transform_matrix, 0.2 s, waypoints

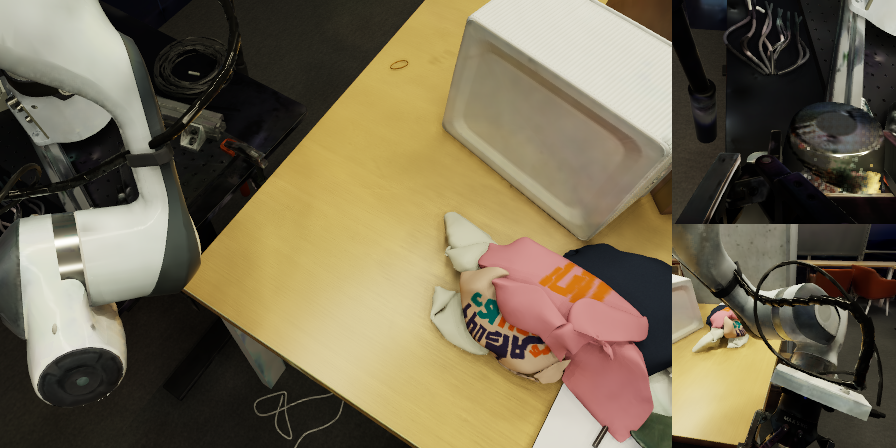R 284 -211 113, -79 21 -57, 9 97 23, 72. Camera 796 -225 751, -30 41 -86, 81 59 0
matrix: -0.605 0.091 -0.791 0.284 -0.129 0.969 0.210 -0.211 0.786 0.229 -0.575 0.113; gripper: 0.072

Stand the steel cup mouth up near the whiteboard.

matrix: -0.793 0.018 -0.609 0.324 -0.206 0.933 0.296 -0.185 0.573 0.361 -0.736 0.119; gripper: 0.032
